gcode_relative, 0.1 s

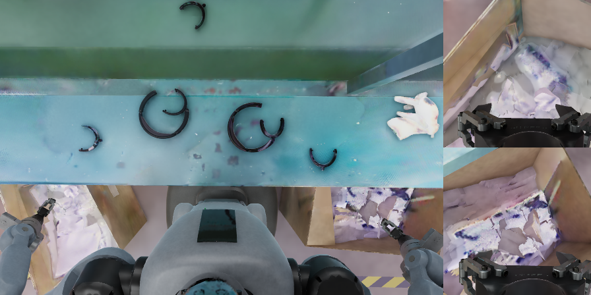R -47 -624 -55, 8 -23 -97, -58 -80 15, 102. L -23 691 -186, 8 22 -97, 82 -56 -6, 103. Camera 286 -14 1066, -4 1 -100, 0 -100 -1

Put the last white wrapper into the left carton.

T1 G91 G1 X0.0 Y0.0 Z0.0 A0.0 B0.0 C0.0 S102.7
T2 G91 G1 X-2.0 Y0.2 Z19.9
